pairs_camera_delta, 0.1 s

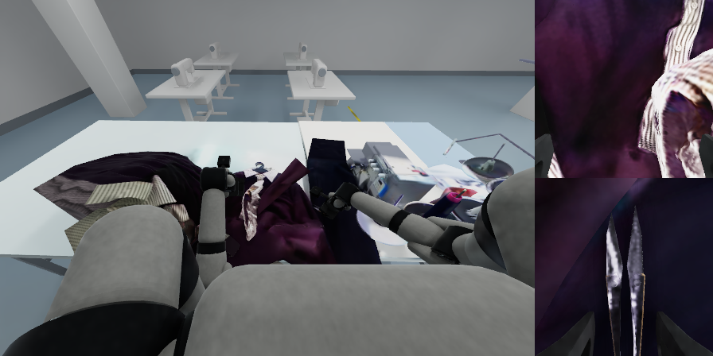R 271 156 789, -5 48 87, 67 -63 39, 37. L -153 42 678, -1 15 99, 100 -1 1, 89. Base. Camera 706, 0 -71 -70

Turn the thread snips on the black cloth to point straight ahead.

R: position x=+0 y=-1 z=-1 rotation rx=+0.1 ry=-0.1 rz=+0.0 grip=-1 | L: position x=+0 y=+0 z=+0 rotation rx=+0.1 ry=-0.1 rz=+0.0 grip=+1 | base forward=+0 left=+0 turn_left=+0.0
